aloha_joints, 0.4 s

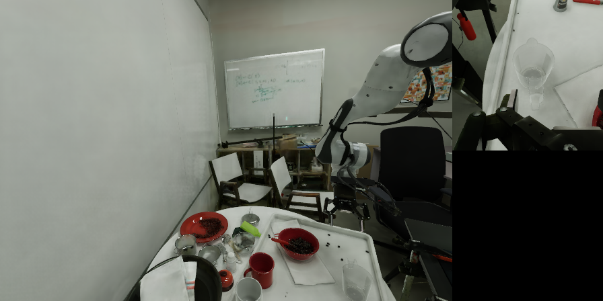R joints -24 35 -12 -125 42 116 12, 376 -135 181, -11 69 -72, 99 17 1, 84. Camera 396 566 647, 55 -80 -24, -83 -55 -7
[-0.412, 0.610, -0.201, -2.184, 0.734, 2.027, 0.207, 1.00]

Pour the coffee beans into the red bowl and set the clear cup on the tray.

[-0.406, 0.561, -0.210, -2.227, 0.697, 2.015, 0.215, 1.00]
